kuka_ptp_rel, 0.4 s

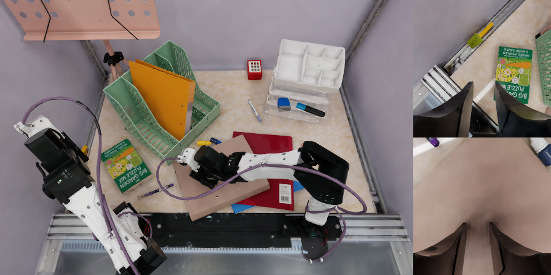R joints 66 101 57 -10 0 -3, 168 62 44, 24 55 -80, 93 -38 2, 34. L joints 43 41 67 -61 -2 -1, 139 440 287, 58 57 -58, 70 -71 0, 30. Camera -169 13 937, 50 4 -87, 1 -100 -4

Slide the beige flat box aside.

R: PTP_REL {A1 -2.80, A2 -1.34, A3 5.50, A4 -3.83, A5 -3.67, A6 -8.95}
R: GRIP(25.3)
L: GRIP(29.5)
